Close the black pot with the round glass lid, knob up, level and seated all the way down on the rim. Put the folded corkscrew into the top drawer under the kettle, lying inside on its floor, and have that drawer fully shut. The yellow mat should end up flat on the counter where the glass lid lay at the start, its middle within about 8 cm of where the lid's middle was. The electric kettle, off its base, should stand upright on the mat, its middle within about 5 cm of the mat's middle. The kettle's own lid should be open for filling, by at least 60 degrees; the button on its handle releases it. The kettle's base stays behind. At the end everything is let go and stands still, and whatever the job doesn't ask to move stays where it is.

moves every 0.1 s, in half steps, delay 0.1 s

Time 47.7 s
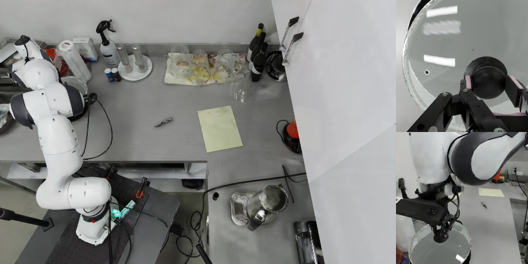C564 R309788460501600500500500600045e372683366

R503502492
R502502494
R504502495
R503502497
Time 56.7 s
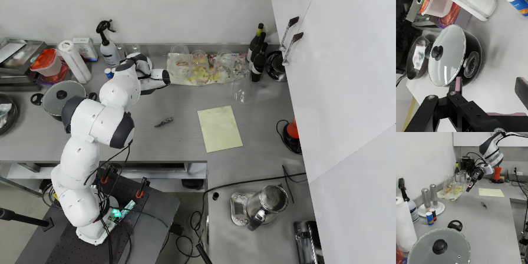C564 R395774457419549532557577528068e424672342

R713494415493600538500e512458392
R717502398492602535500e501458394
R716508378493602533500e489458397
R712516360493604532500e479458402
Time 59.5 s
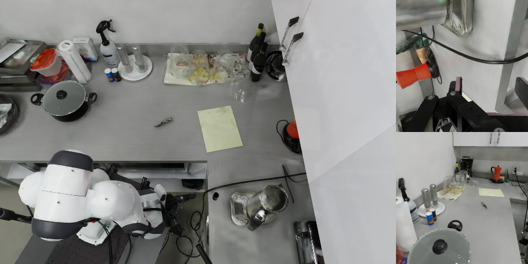C564 R495805317581550529447585503068e416659286

R491494490494500500500
R492494493494500500500
R493494495
R496496499
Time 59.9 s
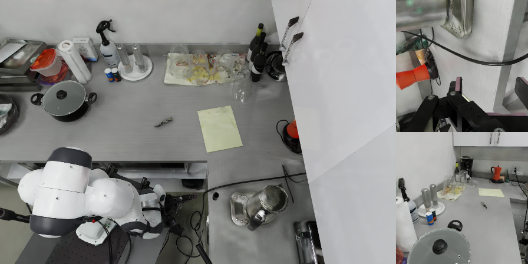C564 R494805316582551528447585501068e415659288

hold
R501500504
R502500505
R502502505
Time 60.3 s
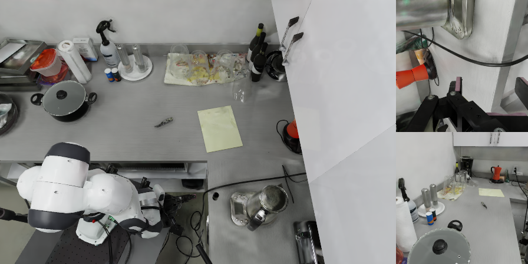C564 R493804315582551527447585498068e414658290

hold
hold
hold
hold
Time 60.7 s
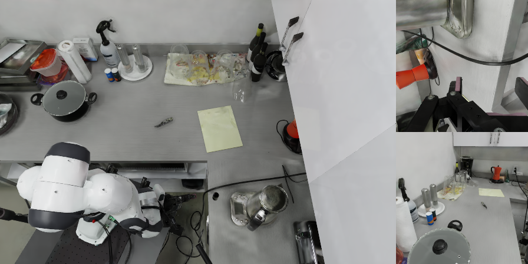C564 R493804316581551527447585500068e414658290

hold
R507522479501500503485
R512544460501500504485
R517564440501500509475
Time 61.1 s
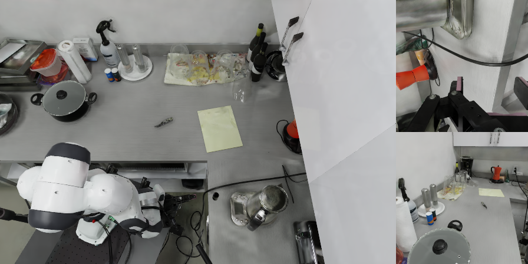C564 R494805314581551527447585500060e414659289

R519582433501498511485
R519592433501498511478
R520598435499496510486
R519602439498496512485
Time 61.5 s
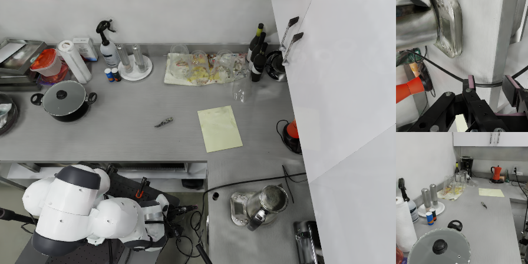C564 R496813304580555525443582502037e419665275

R520602441498494512491
R520602443498494512491
R520602443496492511500
R519602445495492513500
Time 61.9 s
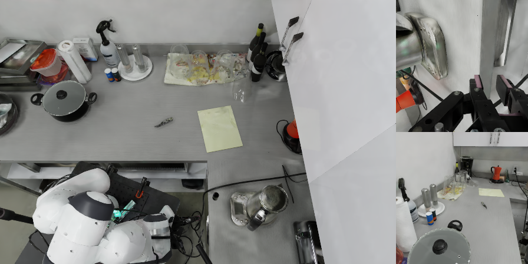C564 R499824294577559524438578504023e425675262

R519602445495494513500
R512580464497492509500
R504558482496492505500
R495538496497492503500
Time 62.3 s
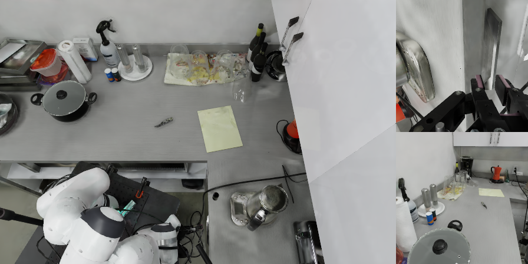C564 R503835286574563523434575504022e430683256

R489526501497492503500
R487518502496492501500
R487516500496492501500
R489514501496494501500
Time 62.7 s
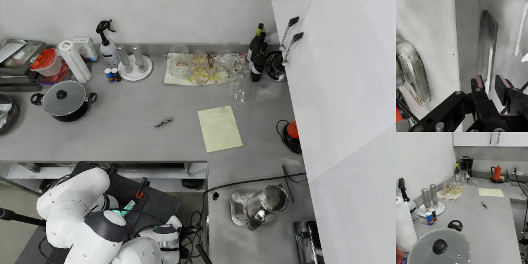C564 R503837286573564524433575503022e431686254

R492510499
R496506501
hold
hold
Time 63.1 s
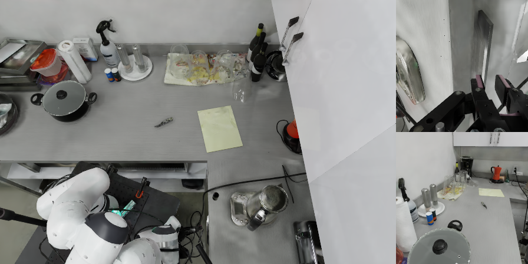C564 R502839286572565525433574500022e431687253

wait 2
R513518500501500498500
R525536500
R537554502502500494505
R543566504502500494505
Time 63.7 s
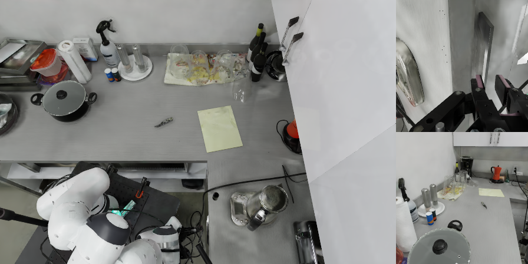C564 R503841285572565525433575500022e432689253

R544564507502500494505
R545558505502500494500
R543546504500502494500
R542536502500502494500
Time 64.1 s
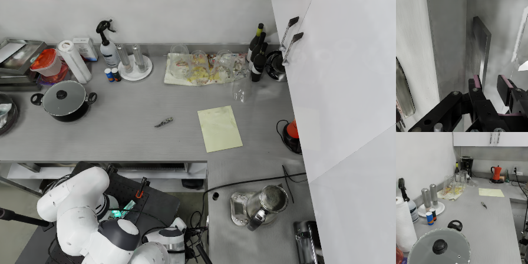C564 R509849286573564525434575500027e437698250

R536526500
R532518498
R528514499
R523512500
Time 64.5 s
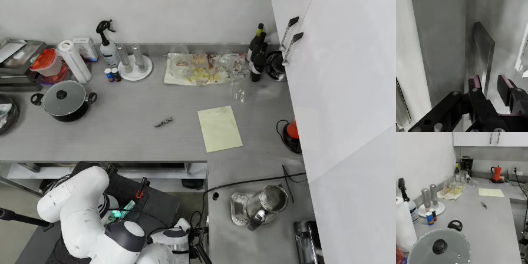C564 R513853286573563525435576500028e440703250

R519508500
R519504500
R519500500
R519498500
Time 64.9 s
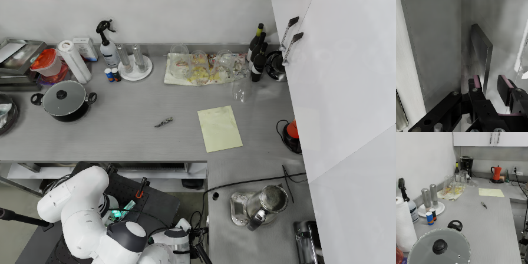C564 R513854286573563525435576500028e441704250

R519498500501502496494
R519498500501502496494
R517498500501502496490
R514496503501502496495
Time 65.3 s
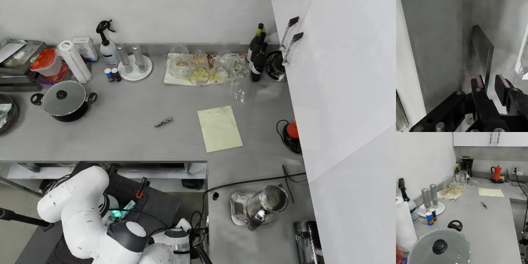C564 R514855286573563525435576499021e441705250

R514496503501502496491
R509498503501502498495
R509498503501502498485
R506498502503502499488
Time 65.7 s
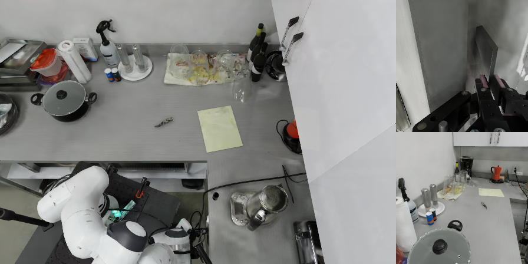C564 R515854286574563525436576499011e441704250

R504498501503502499490
R503498503503502499490
R503498503503502499490
R503498503
R503498503
R503498503
R503498503
R503498503
R503498503
R503498503
R503498503
R503498503
R503498503
R503498503
R503498503
R487498502502502507490
R470496502503502516490
R453496503502500524490
R435494503504500531490
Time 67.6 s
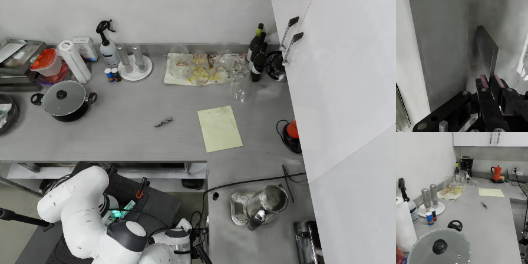C564 R515854286573563525435576499011e441704250

R419494502504500537490
R408494502503500539490
R399494503505500542490
R396492502506500542490
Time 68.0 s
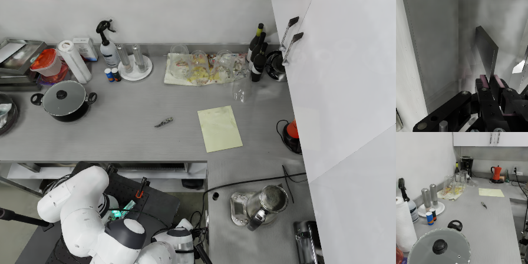C564 R510854286564572527426567499010e440702251

R393492503508498545490
R393492503510496546490
R412492503509498535490
R434492502507500523491
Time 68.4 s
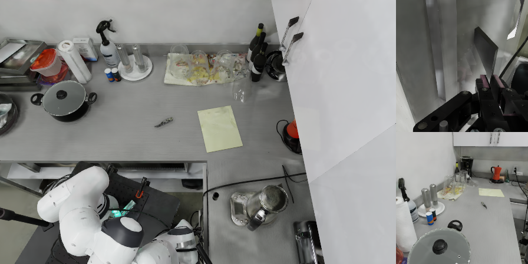C564 R500854286550582530415552499010e440699252

R454492503504502512491
R467492503504502508491
R469492504504502508491
R469492504504502508491
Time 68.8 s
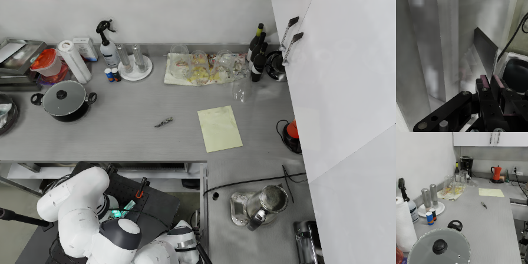C564 R497854286545584531412548499010e438699251

R472492503502502505491
R476492502
R484492503
R492492504
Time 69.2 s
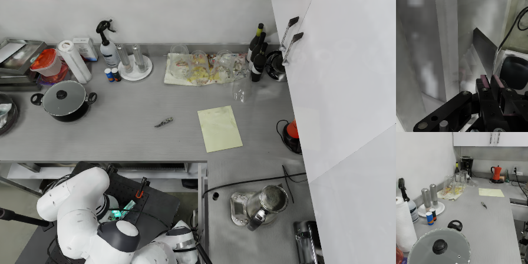C564 R494854286543584532411546500009e437699250

R501492504
R505492504
R509492503
R509492503
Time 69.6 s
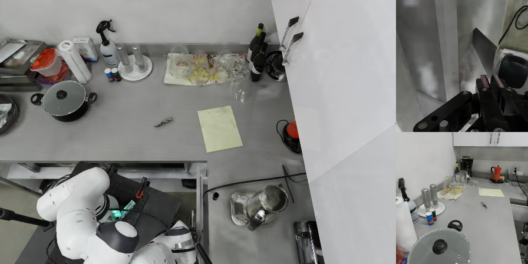C564 R492854286543585532411545500009e437699249

R505490504499500497514
R501488503499500497514
R503462503499500489514
R509442499498502480505
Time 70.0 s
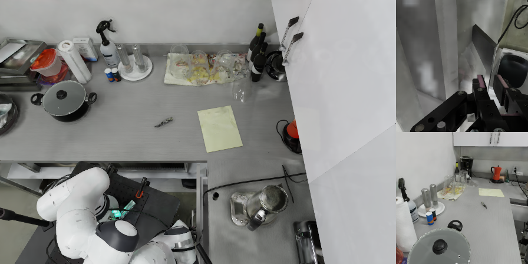C564 R492853287542585532411545500021e436697250

R524420491498504468500
R535406485496506456500
R537382485494508449508
R536364489492508449508
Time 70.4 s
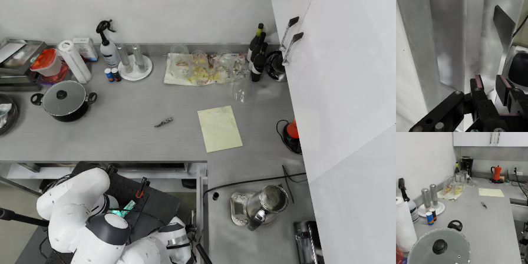C564 R494842289553578533417556500024e431688253

R523358512489502454517
R514354532485496459510
R503372565481484468516
R495388589479474476508
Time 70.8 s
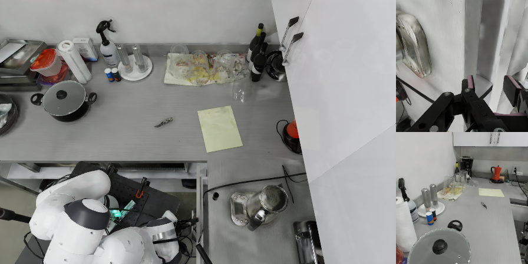C564 R496826293566568532428570500042e422675259

R494400604479470482515
R496406609480468485508
R502410604482470485514
R507410602482470485507
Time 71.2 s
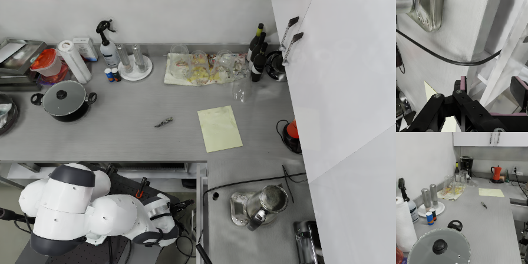C564 R489812313563567539435573481059e416661281

R519430566486482485506
R529446533490490486500
R539460509496498486500
R549466504501502485500
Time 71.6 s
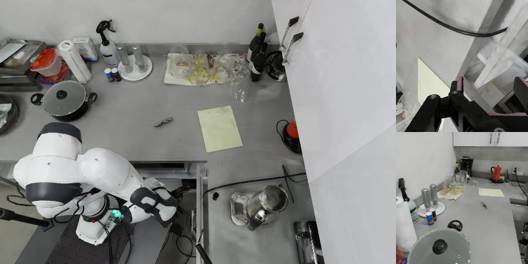C564 R485806323559570541438572468065e408655304

R554468510507502486500
R555470517509502486500
R550474513508502488500
R540480507505502493500
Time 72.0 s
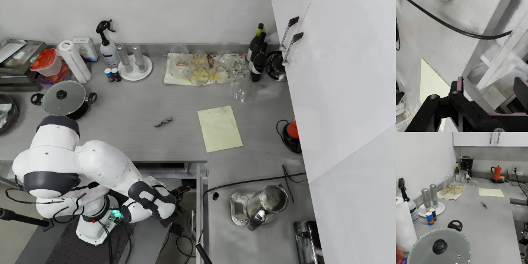C564 R487804323561568541440573467065e406655309

R524490504
R509498503
hold
R496504501
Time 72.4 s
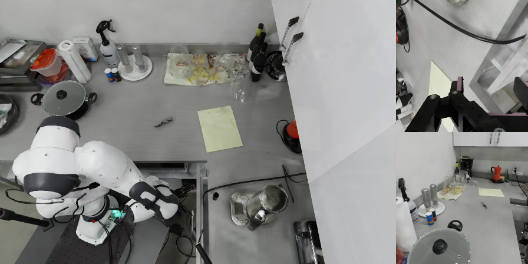C564 R491801324564565541442576469065e406655308

R496504499
R497504497
R497502497
R497502497
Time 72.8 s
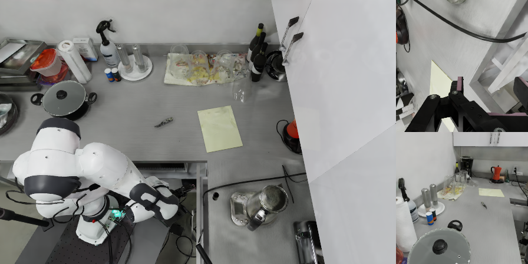C564 R491802324563565542442576470065e407655307

R499502497
hold
hold
hold
hold
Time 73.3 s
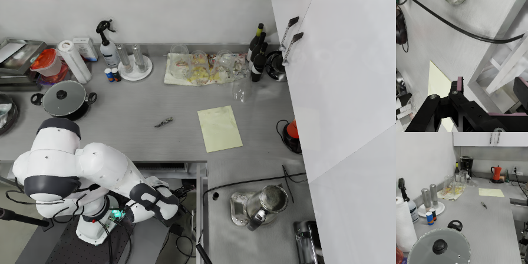C564 R491802323563566541442575469065e407655307

hold
Re500500500
R500500506499496497500e501500498
R499500515497492497500e501500496
R500500523493486495500e505500493
R501500534491480495500e505502491
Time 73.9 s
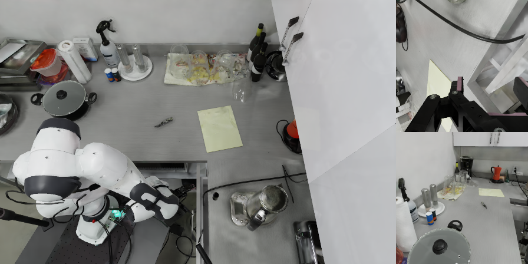C564 R491802324563566542443575467065e407655307

R500500542487474495500e508502488
R500502549485468495500e513504487
R498506554483462494500e517504487
R494510559481456493500e522506484
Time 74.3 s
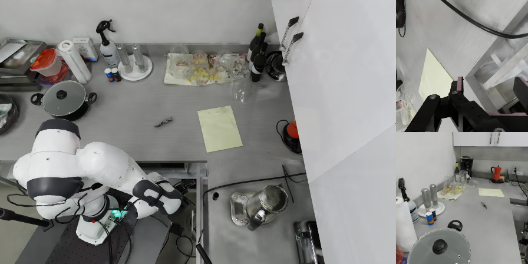C564 R491802330560567544451574455065e408655306

R489516562477452492500e530508487
R484522564475448491500e535510491
R480528563474446491500e539512497
R477536562470442490500e544516502
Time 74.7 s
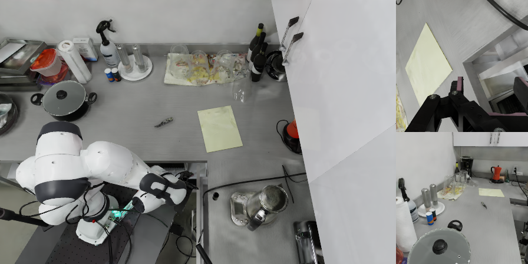C564 R490803338553569549467570437065e411656305

R473542559468438489500e547518510
R472548556466436488500e551520518
R470552549464432488500e552522527
R470556543460430486500e551524537
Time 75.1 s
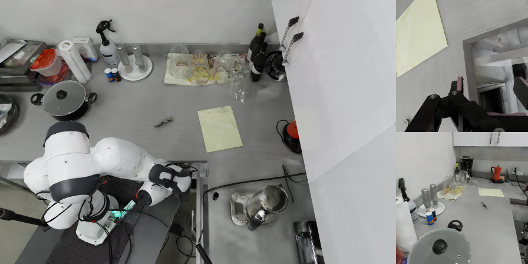C564 R486808347542575551492559420065e417658307

R470558536458428486500e548526546
R472560531457426485500e544528557
R477558524457426485500e537528566
R481556517455424482500e530530574
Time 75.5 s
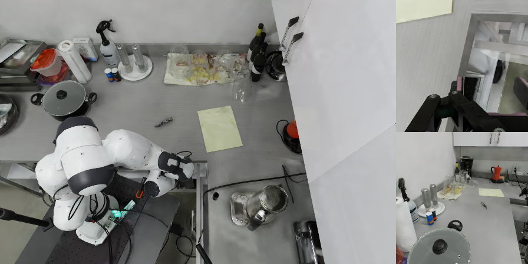C564 R482816353531582548527541413065e422661313

R488552511454424480500e521530579
R496548505452424479500e514530583
R504540501453424477500e504530586
R511532499455424478500e495528587
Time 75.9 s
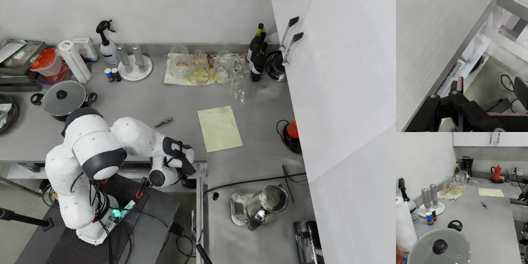C564 R480823355523590538561517423065e425665324

R519524500455426478500e485528586
R525514502457430477500e478526583
R530504506458434475500e471524579
R533498507462436476500e466522573
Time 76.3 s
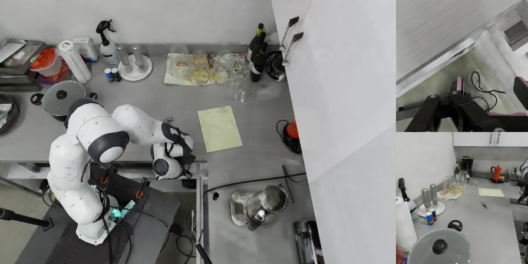C564 R482826356523594526585493448065e423668336

R535490508464440477500e464520566
R535486510467446480500e463518557
R534482512469452481500e464516549
R530480510474458483500e467514541
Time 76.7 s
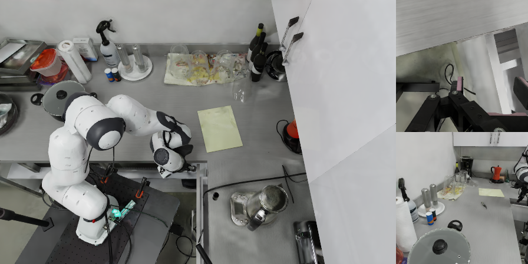C564 R487824358528595516594476477065e418671345

R526482511478466484500e471510534
R523484508483472488500e476508526
R516488503488482492500e484506516
R511494499493488495500e490502509
